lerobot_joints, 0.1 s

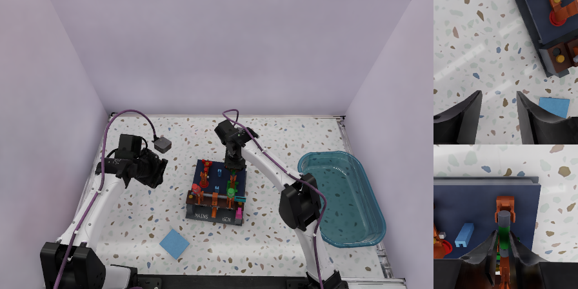R joints 35 131 122 -65 13 40, 407 -40 100, 33 -3 -94, -13 -99 -1, 13. L joints -7 82 71 -47 14 22, 330 236 178, 48 -31 -82, -54 -84 0, 44. Camera -94 14 996, 56 1 -83, 1 -100 -1
{"right_j1.pos": 34.7, "right_j2.pos": 131.0, "right_j3.pos": 121.9, "right_j4.pos": -65.3, "right_j5.pos": 13.2, "right_j6.pos": 40.1, "right_grip.pos": 15, "left_j1.pos": -6.8, "left_j2.pos": 81.6, "left_j3.pos": 70.6, "left_j4.pos": -46.7, "left_j5.pos": 14.4, "left_j6.pos": 21.8, "left_grip.pos": 52}

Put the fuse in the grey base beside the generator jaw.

{"right_j1.pos": 34.7, "right_j2.pos": 130.8, "right_j3.pos": 120.8, "right_j4.pos": -64.2, "right_j5.pos": 13.1, "right_j6.pos": 40.5, "right_grip.pos": 0, "left_j1.pos": -6.8, "left_j2.pos": 81.6, "left_j3.pos": 70.6, "left_j4.pos": -46.7, "left_j5.pos": 14.4, "left_j6.pos": 21.8, "left_grip.pos": 53}
